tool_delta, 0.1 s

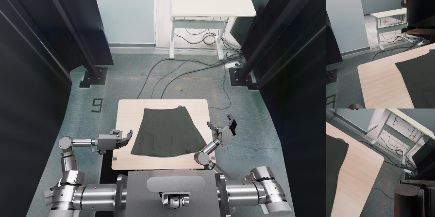R 398 1069 395, -28 56 78, -96 -19 -21, 124, tips -60 -28 152, -103 -170 146, -79 -190 142, -6 -90 64. L -291 1060 310, -20 67 72, 95 -4 31, 123, tips -61 50 146, -93 188 127, -71 214 122, -11 105 32. Camera 1332, 2 91 42, 100 -2 0

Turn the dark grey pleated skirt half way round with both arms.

R500508511495504498500i500500500m500500500 L495510500503496497501t500500500i500500500m500500500r500500500
